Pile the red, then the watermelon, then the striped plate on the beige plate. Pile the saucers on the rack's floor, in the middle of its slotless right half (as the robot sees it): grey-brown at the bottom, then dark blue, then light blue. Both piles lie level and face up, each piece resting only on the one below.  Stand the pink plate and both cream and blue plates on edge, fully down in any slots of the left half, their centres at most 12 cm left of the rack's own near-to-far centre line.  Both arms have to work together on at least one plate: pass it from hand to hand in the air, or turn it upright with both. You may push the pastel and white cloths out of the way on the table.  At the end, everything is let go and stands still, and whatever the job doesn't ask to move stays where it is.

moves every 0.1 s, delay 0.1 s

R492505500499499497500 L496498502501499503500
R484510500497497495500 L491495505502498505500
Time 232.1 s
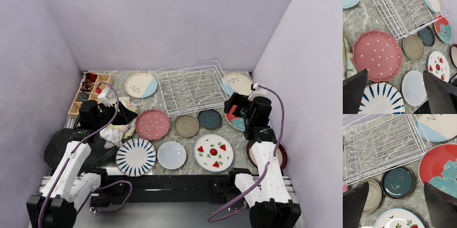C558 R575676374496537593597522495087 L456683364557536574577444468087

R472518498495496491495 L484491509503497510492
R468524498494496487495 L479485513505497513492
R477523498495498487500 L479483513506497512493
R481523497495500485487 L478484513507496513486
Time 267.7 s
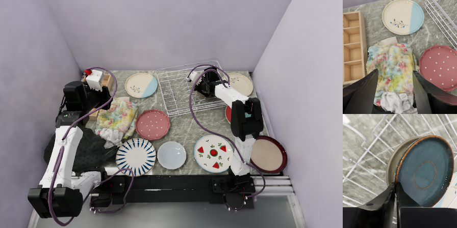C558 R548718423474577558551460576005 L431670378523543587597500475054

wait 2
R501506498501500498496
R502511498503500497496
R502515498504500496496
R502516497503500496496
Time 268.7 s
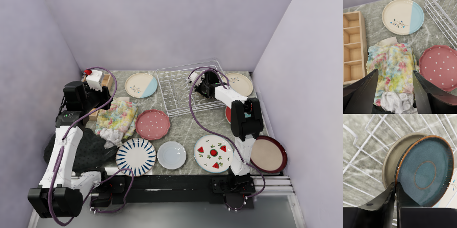C558 R550720424478575562552455573005 L431670378523543587597500475054

R496519494500497498496
R496519495499497498496
R496517495499497498496
R496517495499497498496
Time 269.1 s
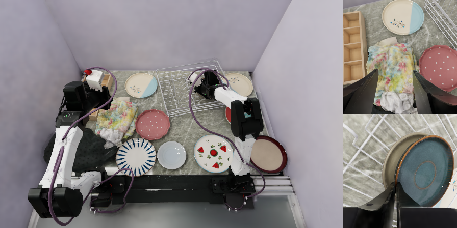C558 R550721424478575563552455572005 L431670378523543587597500475054

R496518494499498498496
R496518494498498498496
R496518493498498498496
R496518493498497498496
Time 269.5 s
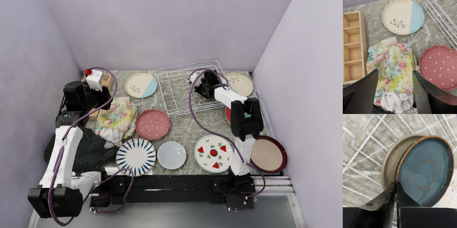C558 R550721425478574563552454572005 L431670378523543587597500475054

R497517493498498499514
R498513495498498499510
R499507499499499500508
R501506498
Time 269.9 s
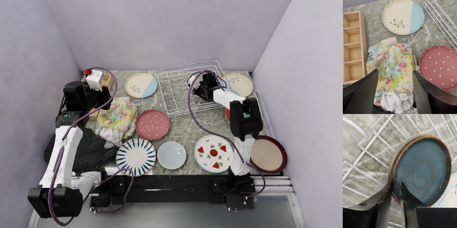C558 R549724424478574563550453573016 L431670378523543587597500475054

R501507497497500500500
R501507496497500500500
R501506496497500500500
R501505496
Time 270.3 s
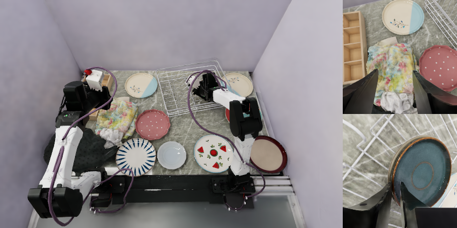C558 R549724424477574563549453573015 L431670378523543587597500475054

R501505496
R501505496
R501505496
R502505496
R502504496
R502504496
R501504496
R501504496
R501504496
R501504496
R501504496
R500502495
R499499495
R498495493
R498491492
R497484489
R495476487
R492463486498501500500
R488446491
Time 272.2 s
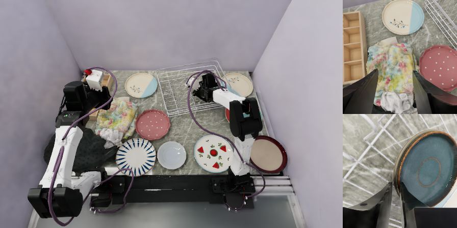C558 R549726421479578559548456576014 L431670378523543587597500475054

R480427485503501501500
R480430492506501502500
R478419488507501501500
R476420480509502500500
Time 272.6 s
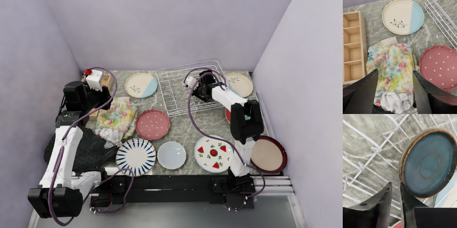C558 R545718414480583552547461579014 L431670378523543587597500475054

R483433485509503500500
R479433475510503500500
R479441474512504500504
R478447470513504499500
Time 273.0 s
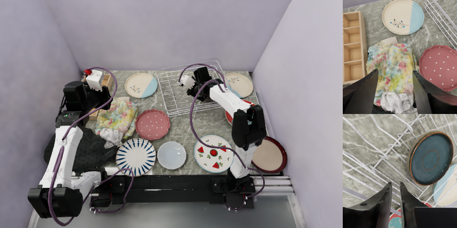C558 R539708406482584551544461581015 L431670378523543587597500475054

R477452467513504500500
R480463464512504499500
R483472464512505499500
R483477464512505499500
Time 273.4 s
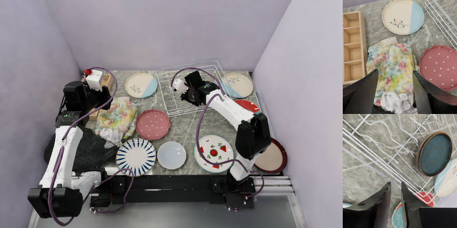C558 R531700394485583554542456579018 L431670378523543587597500475054

R482478465513505500505
R481477467514505501505
R481477468515505502500
R481479468515505503500
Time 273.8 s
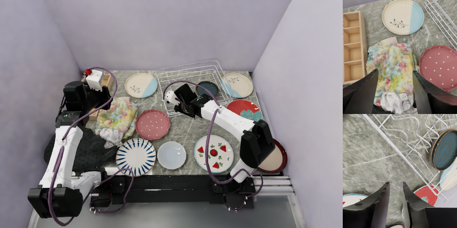C558 R525702380489582556537451579022 L431670378523543587597500475054

R481481468515506503500
R481482469515506504500
R481484469515506504505
R482487468515506504505
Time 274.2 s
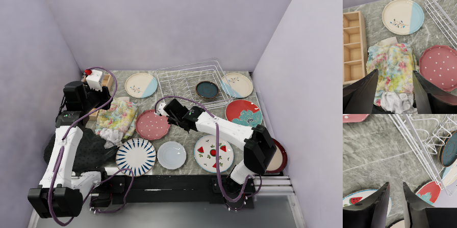C558 R518703367492579560533445577022 L431670378523543587597500475054

R482488468515506504500
R482489469515506505500
R482492470515506505500
R482496470514507505500
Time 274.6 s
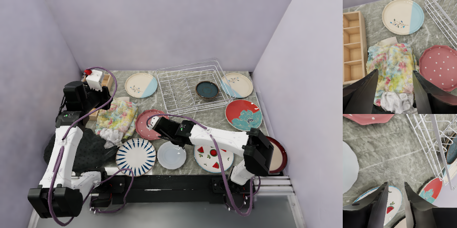C558 R511704354493575566530439573026 L431670378523543587597500475054

R482502470514506504500
R482506469514506503500
R482506470514506503500
R481506470515506504500
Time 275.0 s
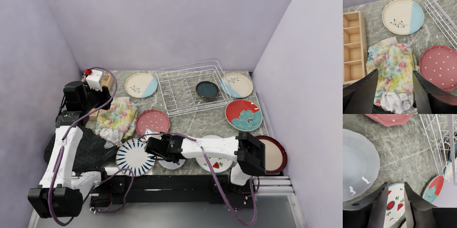C558 R506709342494571571528433569026 L431670378523543587597500475054

R480504471515505505500
R476501471516504507500
R472498472516504510500
R470498472516504511500
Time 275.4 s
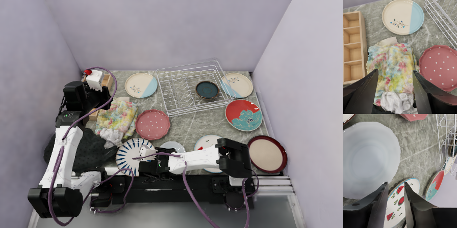C558 R502717330498565576523426564026 L431670378523543587597500475054

R471499471516503510500
R472500470515502509500
R473501470515502509500
R473501470515501509500
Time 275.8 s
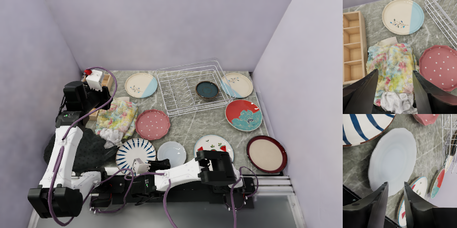C558 R495723319498558581523421557026 L431670378523543587597500475054

R479495481513501510500
R481493483512501509500
R482490485511500509500
R479489486510500509500
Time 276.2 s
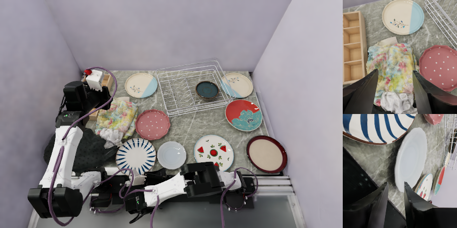C558 R491728311499552585524417551026 L431670378523543587597500475054

R488492495509499508500
R495491504507499507500
R497490511506499508500
R498491512506498507500
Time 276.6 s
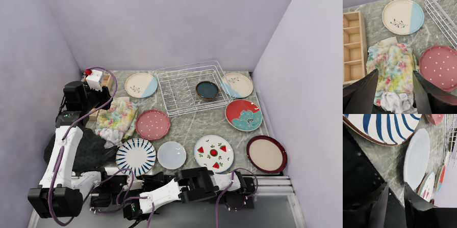C558 R489731308499549587524415547026 L431670378523543587597500475054

R495491512505498509500
R491488511504498510500
R490486511504497511500
R489484510504497511500
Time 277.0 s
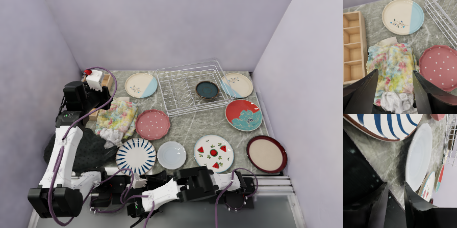C558 R493734311501547588522414546026 L431670378523543587597500475054

R489485509503498511500
R487485506502498511500
R487485505502498511500
R487485503502498511500
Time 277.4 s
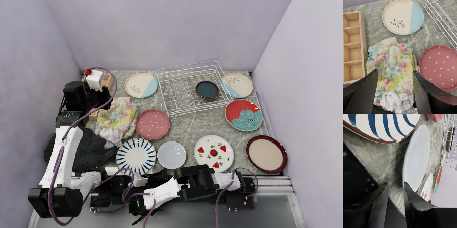C558 R493734313500546589521413545026 L431670378523543587597500475054

R487485502502499512500
R487485502502499511500
R487485502502499512500
R488485502502499510500
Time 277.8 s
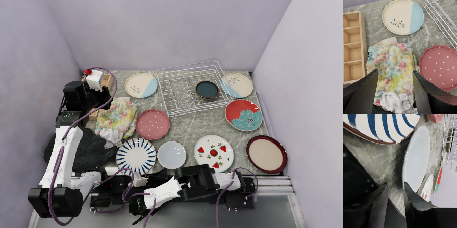C558 R493734313499546589523414545026 L431670378523543587597500475054

R491486502502499508500
R495490502502499504500
R498495502
hold
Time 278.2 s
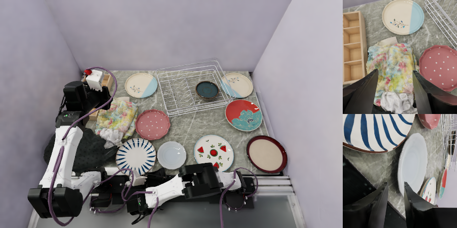C558 R490730313494545589530416545026 L431670378523543587597500475054

R502501501
R502501500
R502502500
R502502500
R502502500
R502502500
R502502500
R502501500
R502501500
R503503502
R505504505501500498500
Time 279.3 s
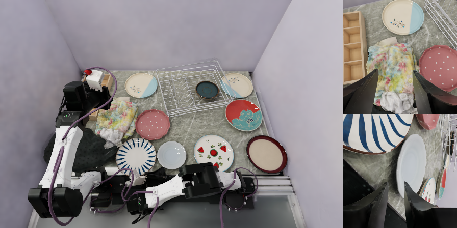C558 R490730313494545589530416544026 L431670378523543587597500475054

R506506508
R505507509
R501506508
R498504506500500504500
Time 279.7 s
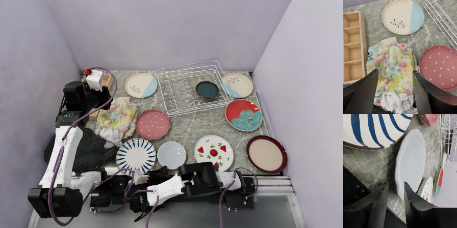C558 R494732316497544590526414543026 L431670378523543587597500475054

R496501505500500505500
R496501506500500505500
R496499504500500505500
R496501504499500506500
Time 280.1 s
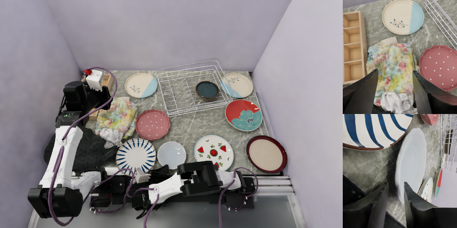C558 R495734318497543590525413542026 L431670378523543587597500475054

R497502504498500506500
R496502503498500506500
R495502501497501506495
R493502499497501506495
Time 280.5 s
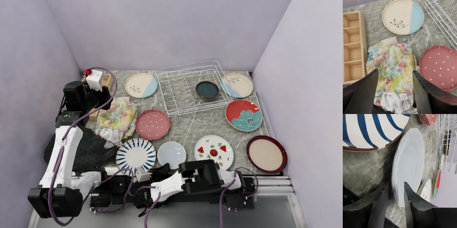C558 R496734319496542591524412542026 L431670378523543587597500475054

R494502498497501506500
R495501497497501505500
R495501497497501504500
R496501498497500504500
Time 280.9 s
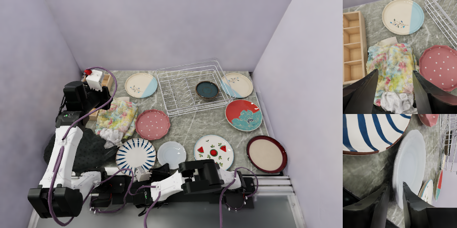C558 R495734320496542591526413542022 L431670378523543587597500475054

R496500498497500504500
R497500498498500503500
R498501498
hold
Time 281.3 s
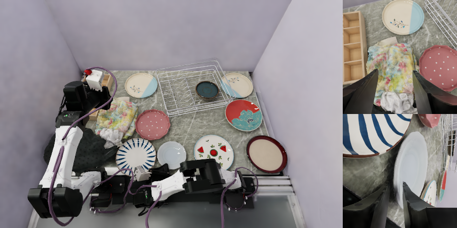C558 R494734319494544590530415543022 L431670378523543587597500475054

hold
R500501500500500499493
R500501500500500499493
R501500500500500499495
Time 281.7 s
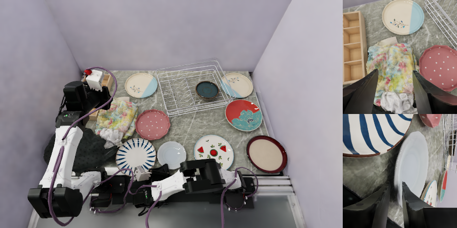C558 R494734319494544590530415544018 L431670378523543587597500475054

hold
hold
hold
R500500500500500499484
R500500500500500499484
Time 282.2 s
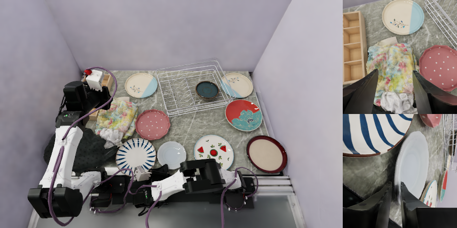C558 R494734319494544590530415544012 L431670378523543587597500475054

R500500500500500499492
R499502499
R498503499
R498503499
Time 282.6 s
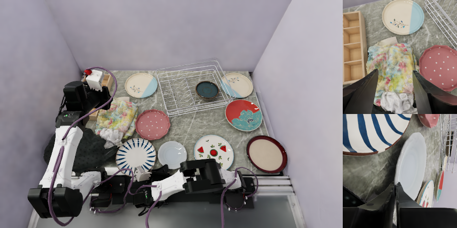C558 R495733319495543590527414543005 L431670378523543587597500475054

R498503499
R498503499
R498503499
R498503499
R498502499
R499502499
R499502499
R499502499
R499502499
R499502499
R499502499
R499502499
R499502499
R499497499
R499492499
R499480499
R500469499
R505459507
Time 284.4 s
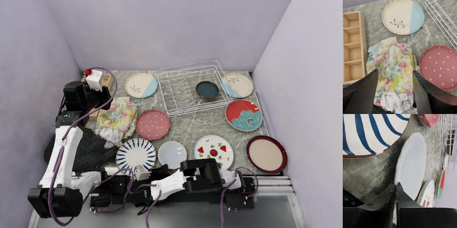C558 R494733320496544589528415544005 L431670378523543587597500475054

R510450515
R517439527502498500497
R527432538504496496498
R528444534508495491498
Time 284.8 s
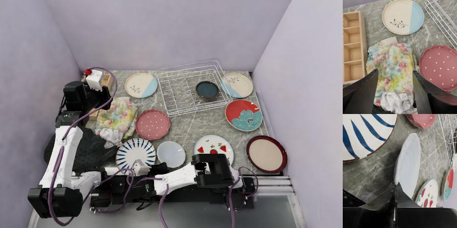C558 R494723321493551586540422549003 L431670378523543587597500475054

R528442536509494489498
R529443538509493487498
R535440545508493486498
R531448539508494487498
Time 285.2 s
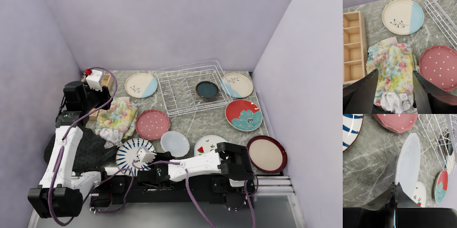C558 R499710330491552585542425551003 L431670378523543587597500475054

R531446540508494488498
R532453542507494487498
R537453549505494486498
R539455553506496488498
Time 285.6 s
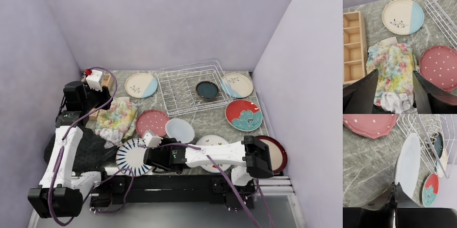C558 R505696342489553584542426552003 L431670378523543587597500475054

R535460549506495488498
R530469542505494488498
R520481528504493487498
R521483529504494489498
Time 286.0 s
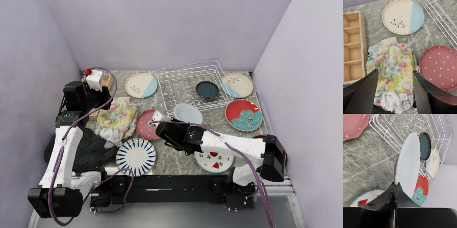C558 R514687357490554583543427553003 L431670378523543587597500475054

R522481533504495491498
R526478540504496493498
R523478532505497493498
R520478532505496494498
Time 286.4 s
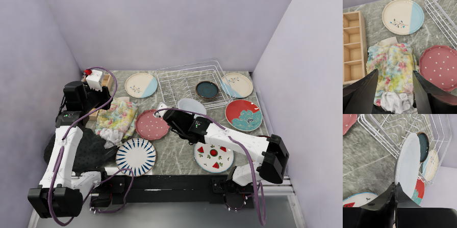C558 R520687367491558581541428556003 L431670378523543587597500475054

R517477534505495495498
R520474542505496496498
R517473536506497496498
R514476537506496495498
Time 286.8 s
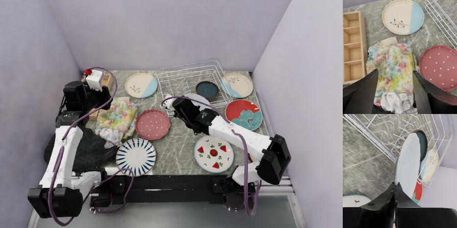C558 R526686375491561579541430559003 L431670378523543587597500475054

R511483538504495495498
R516488546503496494498
R515487539504497494498
R514487539505497494498
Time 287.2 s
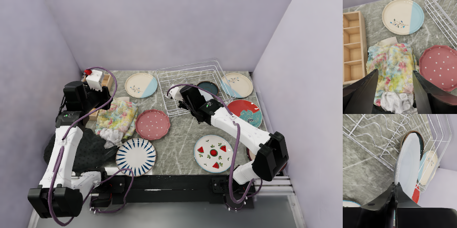C558 R531685385490564576543433561003 L431670378523543587597500475054

R512486539505495495498
R515487547504496496498
R515486540505497495498
R516488539504497495498
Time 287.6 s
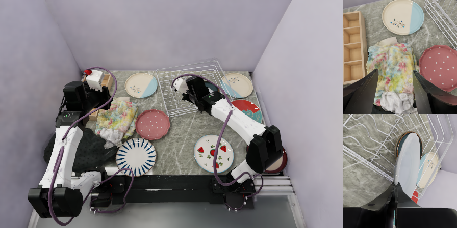C558 R535687395489567574544437564003 L431670378523543587597500475054

R514490539504496494498
R516492545503496495498
R517492536503497493498
R520496535502497493498
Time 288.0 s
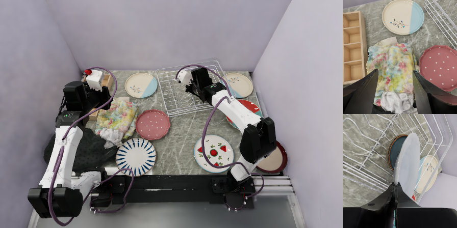C558 R539689406488569572546440565003 L431670378523543587597500475054

R519497534501496493498
R520497540501496494498
R518497532502497493498
R521500528501497492498
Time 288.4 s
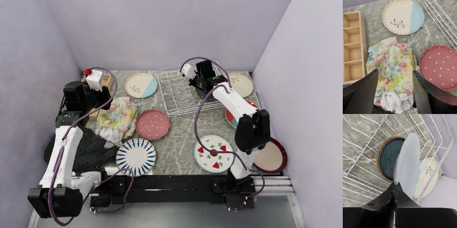C558 R543692416488571570548443566003 L431670378523543587597500475054

R518498523501496492498
R514494523501495492498
R511498517503496492498
R510501510503496491498
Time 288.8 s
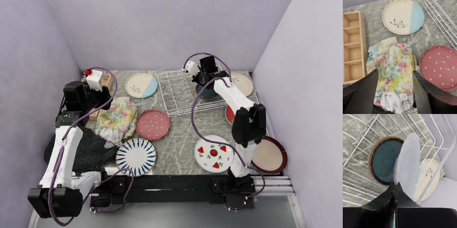C558 R547695423487573567549446568003 L431670378523543587597500475054

R508504505504496491498
R507503505504496491498
R507506505504496491498
R507506505504496491498
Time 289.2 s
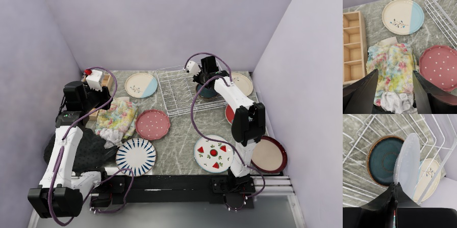C558 R548696423488574567549446569003 L431670378523543587597500475054

R507507506505496491498
R507508506505496491498
R507507506505497492498
R507503507505497492498
